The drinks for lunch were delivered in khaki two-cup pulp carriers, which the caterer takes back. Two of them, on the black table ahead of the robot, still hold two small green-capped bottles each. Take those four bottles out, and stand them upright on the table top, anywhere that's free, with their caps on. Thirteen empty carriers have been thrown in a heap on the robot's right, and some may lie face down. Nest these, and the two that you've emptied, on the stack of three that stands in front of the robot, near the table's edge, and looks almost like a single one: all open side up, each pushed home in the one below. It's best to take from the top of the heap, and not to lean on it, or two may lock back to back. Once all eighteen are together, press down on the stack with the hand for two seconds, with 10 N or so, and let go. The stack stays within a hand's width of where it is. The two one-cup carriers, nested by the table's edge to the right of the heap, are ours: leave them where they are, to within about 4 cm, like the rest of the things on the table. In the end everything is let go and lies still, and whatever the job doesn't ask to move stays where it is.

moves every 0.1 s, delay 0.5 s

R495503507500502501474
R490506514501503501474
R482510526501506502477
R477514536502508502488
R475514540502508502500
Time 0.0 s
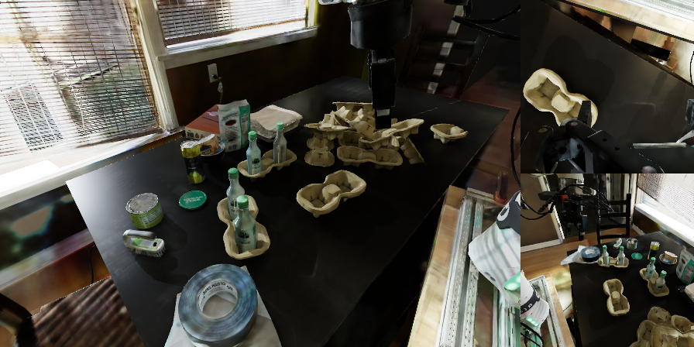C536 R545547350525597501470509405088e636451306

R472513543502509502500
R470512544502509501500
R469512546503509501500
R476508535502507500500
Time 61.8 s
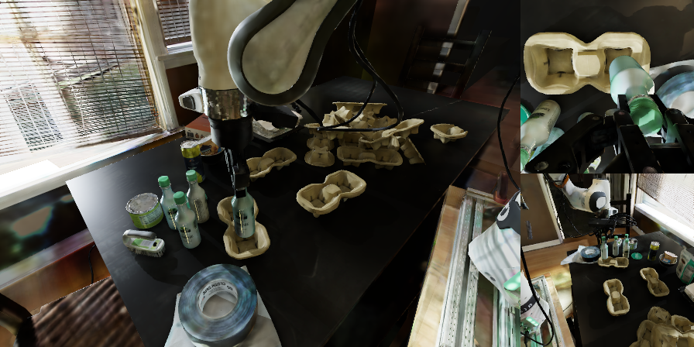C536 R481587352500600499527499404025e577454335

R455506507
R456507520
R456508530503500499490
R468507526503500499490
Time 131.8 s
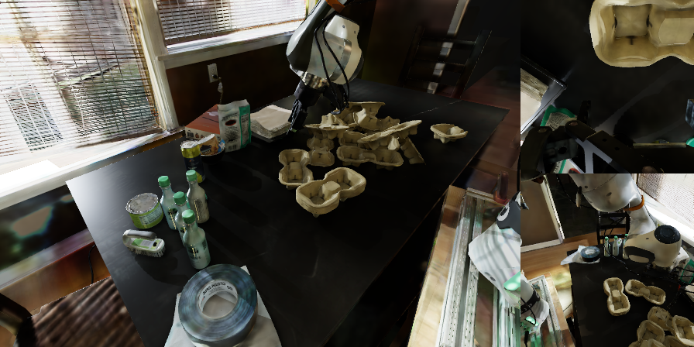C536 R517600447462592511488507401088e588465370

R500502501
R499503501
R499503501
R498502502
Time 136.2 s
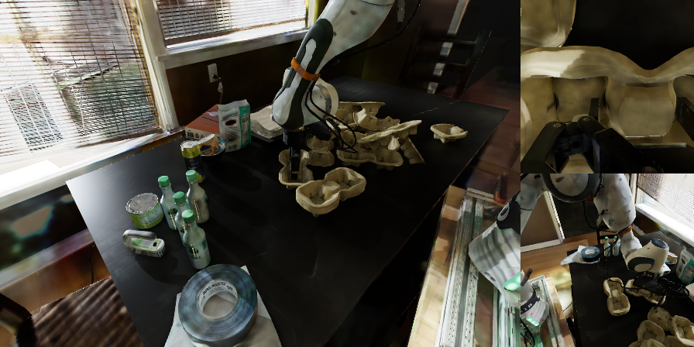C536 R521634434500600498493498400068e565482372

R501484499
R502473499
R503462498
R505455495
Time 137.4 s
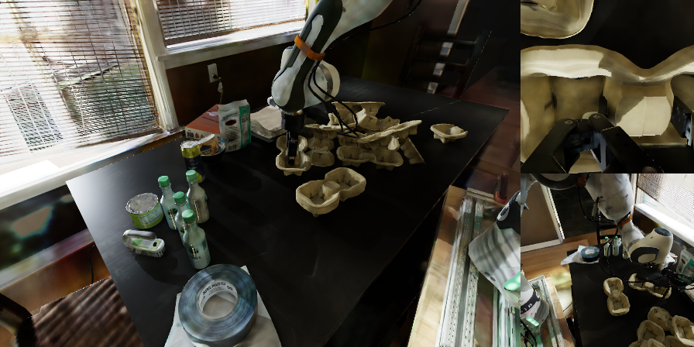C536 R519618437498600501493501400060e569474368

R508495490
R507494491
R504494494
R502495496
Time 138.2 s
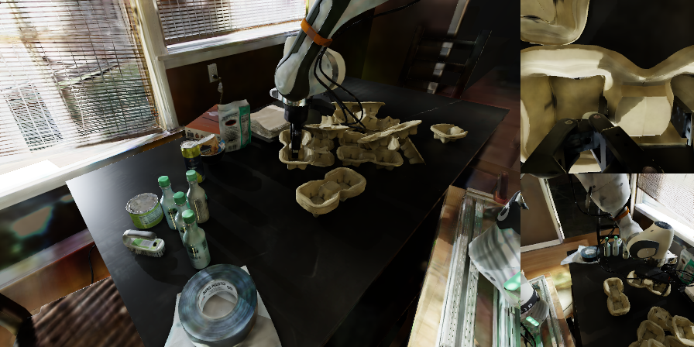C536 R522614434500600500493500400060e572469364

R499502501
R499502502
R499502502
R499502502
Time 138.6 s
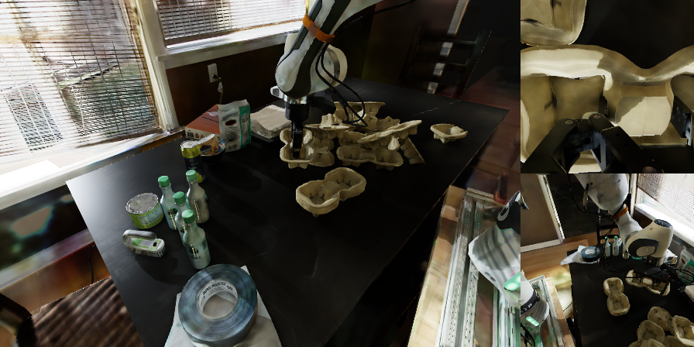C536 R522612433500600500493500400060e572468363

R499502502
R499502502
R499502502
R499502502
R499502502
R499502502
R498502502
R498501502
R498500502
R498500502
R498500501
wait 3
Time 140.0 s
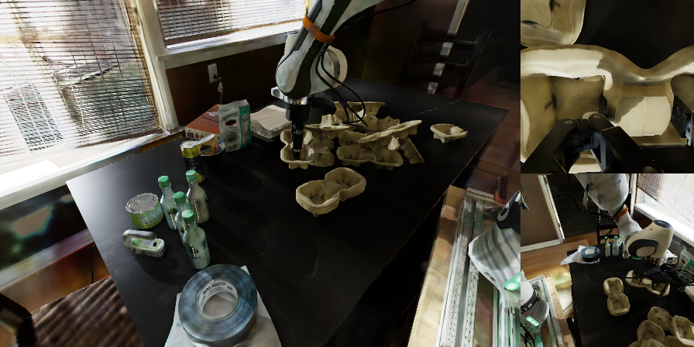C536 R522613433500600499493499400060e572469364

hold
R504494493500506500490
R508488487500512500490
R514482477500519500490
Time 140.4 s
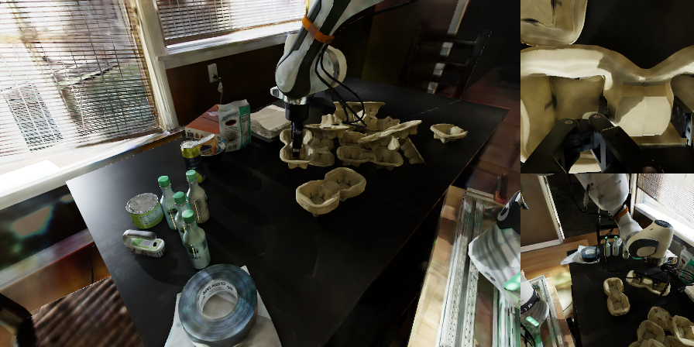C536 R522613434500600500493500400060e572469364

R520477467499523500490
R524476458499526500490
R526476454499528500490
R528480451500528501490
R529485450500528501490
R529489451500528501490
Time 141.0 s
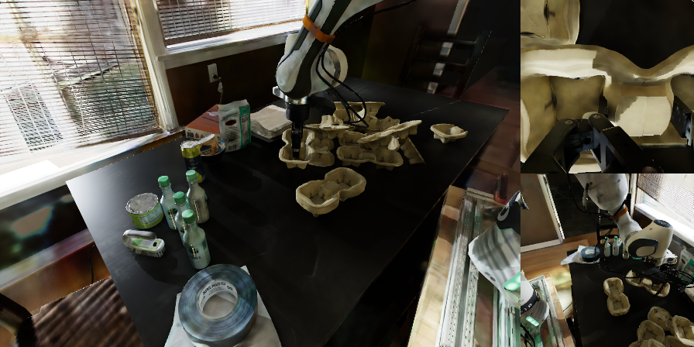C536 R523612433501600500481500402060e573467362

R529491453500529501490
R529492453501528501490
R529493452501527502490
R527498454501525502490
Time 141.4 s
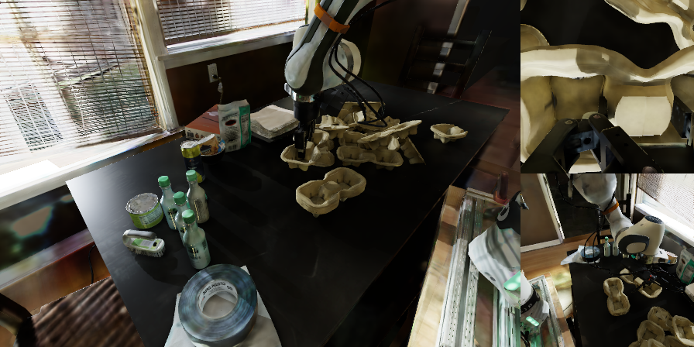C536 R529608423502600499455500411060e576462356

R525503456500523502490
R519515467500516502490
R513525477500510502490
R508520485500505501490
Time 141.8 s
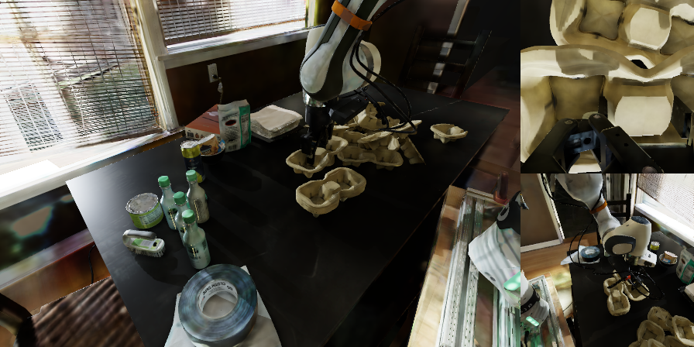C536 R536608412503600498432501427060e580457350

R505522491
R504523494
R504523496
R504523498
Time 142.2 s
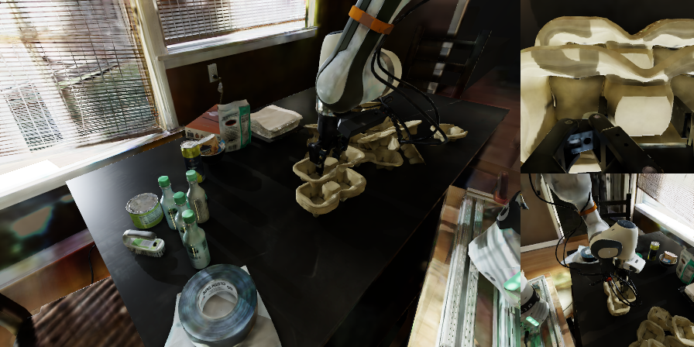C536 R542611402502600498417500444060e582455347

R503517499
R502515500
R501513500
R501512500
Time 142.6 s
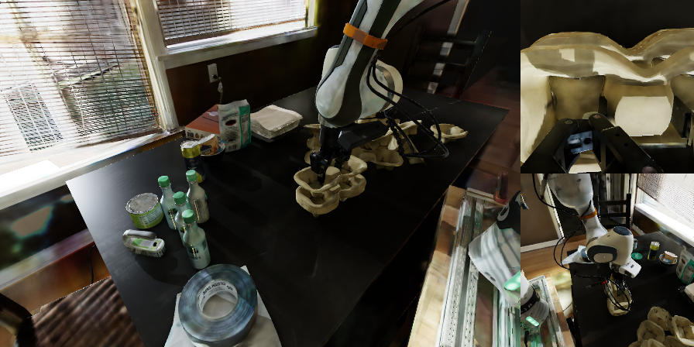C536 R543617400502600498416500446060e578458349

R501509500
R501509500
R501509500
R501510500
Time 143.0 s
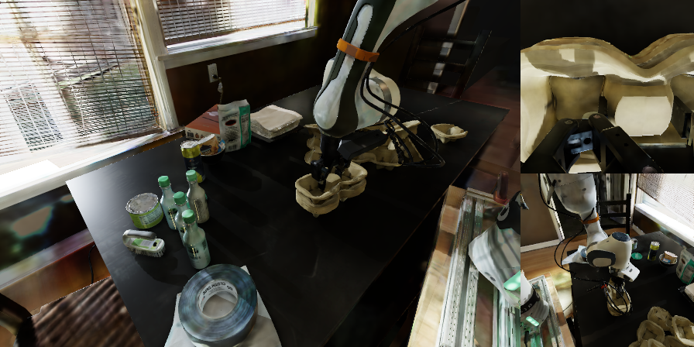C536 R544622399502600498416501446060e575460352

R501510500
R501508500
R501505500
R501503500501499501515
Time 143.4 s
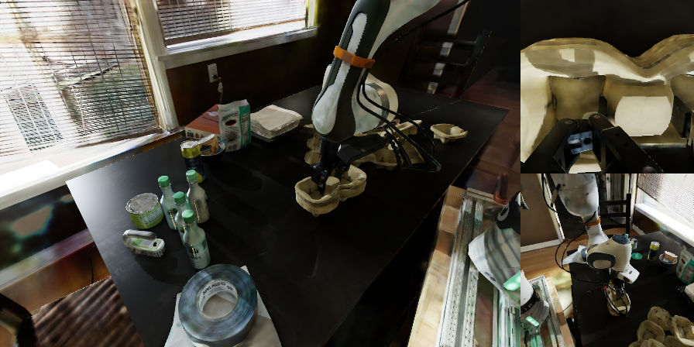C536 R544624399502600497416500446060e573462354

R501503499501499501515
R501503499501499501515
R502503499500499501508
R502502499
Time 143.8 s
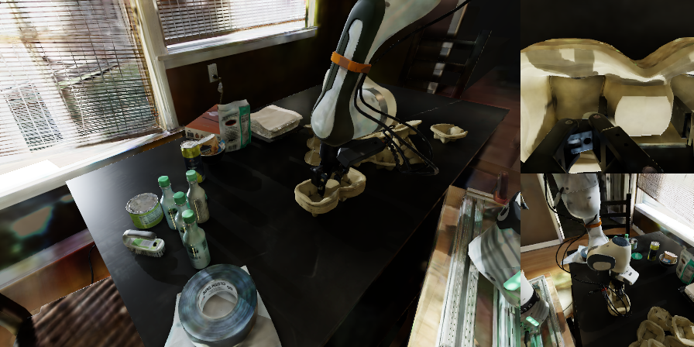C536 R544627399502600497416500446059e572463355

R502500500
hold
hold
R500499499
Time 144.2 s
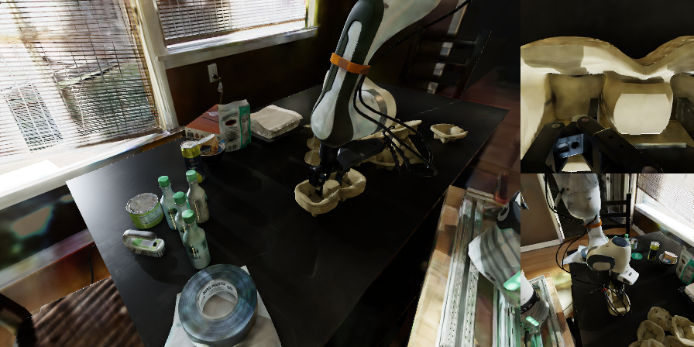C536 R544627399502600498416500446074e572464356

R500499498
R500499499
hold
R501499499
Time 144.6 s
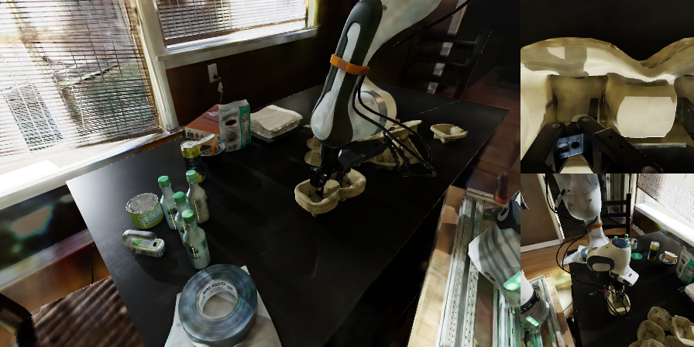C536 R544628399501600498416500445074e572464356

R501499499
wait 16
R500490500
R500480500
R502462502
R504447503499501498500
R512436509497504496500
R519430515495506494500
R530432524495508493500
R536436533495509492500
